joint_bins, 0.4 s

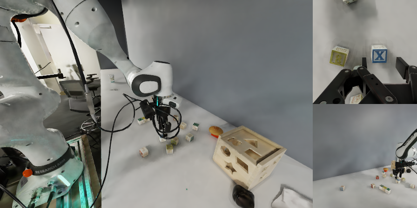R joints -26 2 8 -143 -3 145 3, 449 -142 59, 0 -1 -100, 31 95 -1, 55. Camera 163 -496 450, 52 73 -45, 81 -59 -4

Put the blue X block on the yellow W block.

128 135 128 127 125 135 128 162
